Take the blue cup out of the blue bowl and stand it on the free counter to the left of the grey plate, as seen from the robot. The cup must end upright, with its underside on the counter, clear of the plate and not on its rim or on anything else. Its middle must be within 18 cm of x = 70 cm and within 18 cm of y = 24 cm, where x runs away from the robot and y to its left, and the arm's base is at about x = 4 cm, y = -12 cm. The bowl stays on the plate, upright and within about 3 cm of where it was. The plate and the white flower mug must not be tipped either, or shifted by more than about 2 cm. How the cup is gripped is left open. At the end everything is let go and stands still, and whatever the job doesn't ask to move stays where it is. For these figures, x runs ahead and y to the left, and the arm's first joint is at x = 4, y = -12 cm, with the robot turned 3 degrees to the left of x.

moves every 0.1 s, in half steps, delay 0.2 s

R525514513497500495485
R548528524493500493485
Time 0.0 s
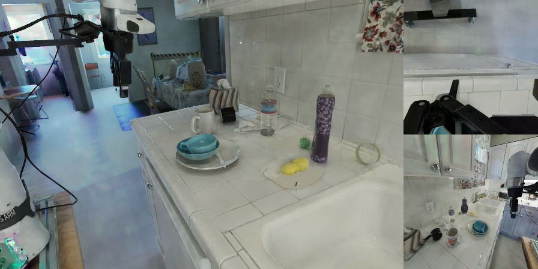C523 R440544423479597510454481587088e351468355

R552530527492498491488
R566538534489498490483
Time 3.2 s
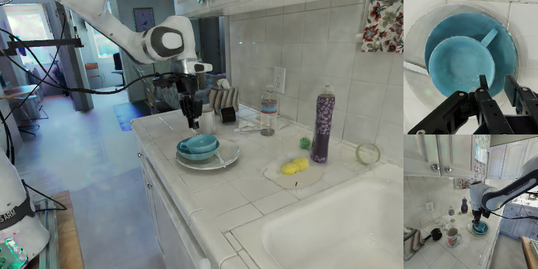C523 R489583448507598484450518585028e399471389

R509496506
R509496506
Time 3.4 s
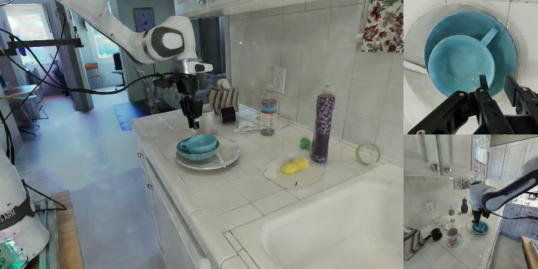C523 R489583449507598484450518585028e399471389

R506498506
R505498504
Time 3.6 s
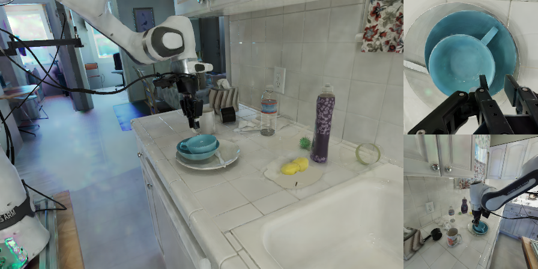C523 R489583449508598484450518585028e399471389

hold
hold
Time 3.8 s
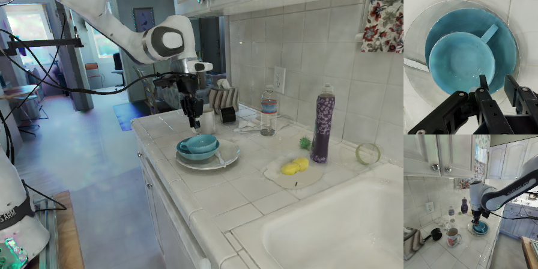C523 R490583449509598484451519585028e399471389

hold
hold
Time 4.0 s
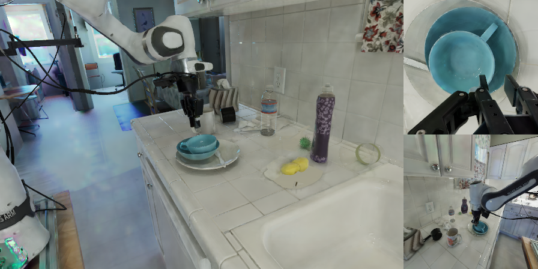C523 R490583449509598484451519585028e399471389

hold
R493520497
R484538493
R486562490
R488576484
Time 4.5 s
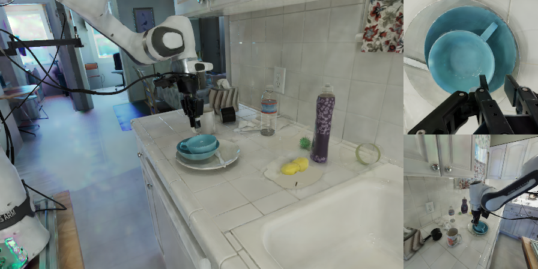C523 R490583450510598484451519585028e399471390

R492570484
R497556483
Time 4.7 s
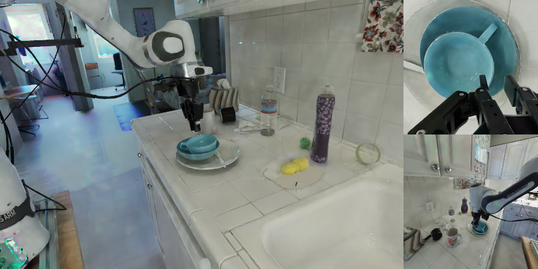C523 R490587449510598484451519585028e400472390

R499538484499502498490
R499524484499502498490
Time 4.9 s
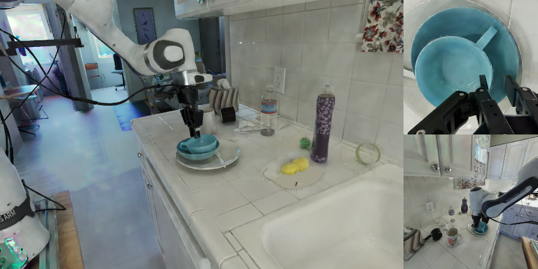C523 R489594449509598483450519585028e402473392

R498514485500502500493
R496508486
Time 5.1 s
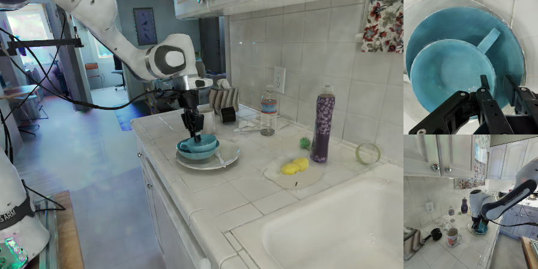C523 R489596449510598483451519585021e403474392

R496504486500500500483
R495502489500500500482
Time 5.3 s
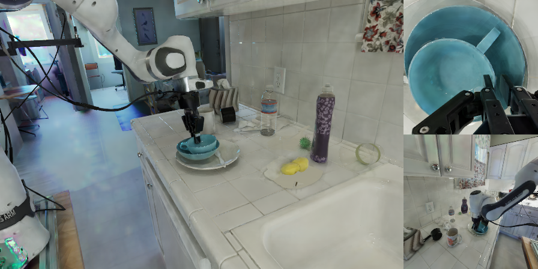C523 R490597449510598483451520585018e404474392

R495500489500500500485
R494500490500500500494
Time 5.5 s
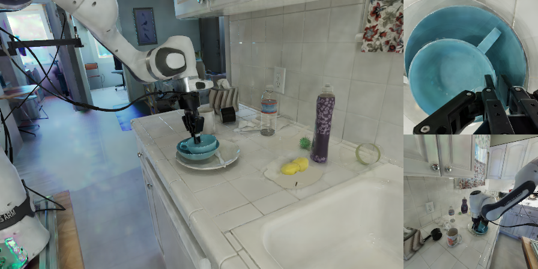C523 R490597448509598483451520585006e404474392

R495500492500500500495
R495500492500500500495
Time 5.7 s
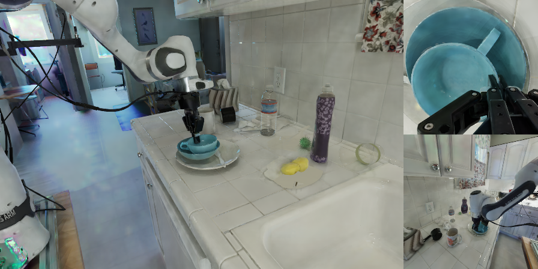C523 R490597448510598483451520585005e404474392

R493490493
R493482493
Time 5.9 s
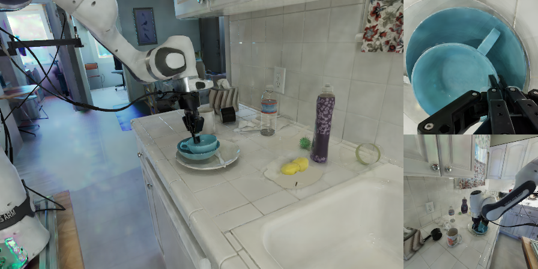C523 R490597448510598483451520585005e404474392

R494454494
R494426499
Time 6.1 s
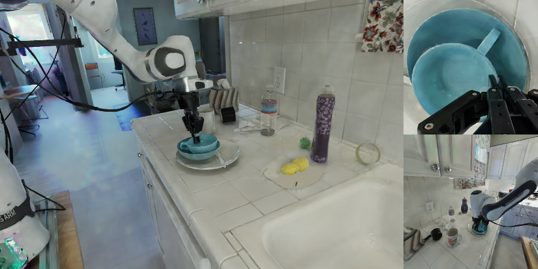C523 R490597448510598483451520585005e403474392

R491404508
R483390515
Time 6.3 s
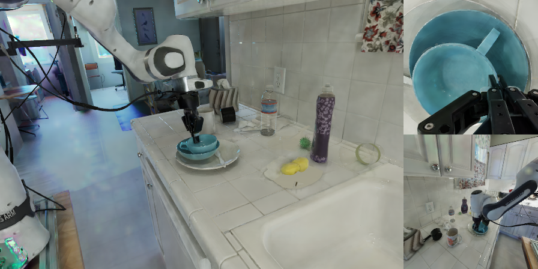C523 R490595447511598483452520585005e402473391

R483410518
R482438521500498504495
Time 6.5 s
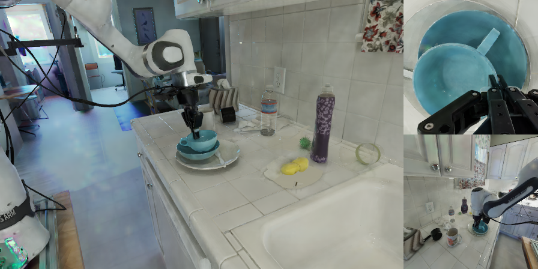C523 R490590447512598483452521585005e400472390

R484466517500498507495
R489482512500498507495
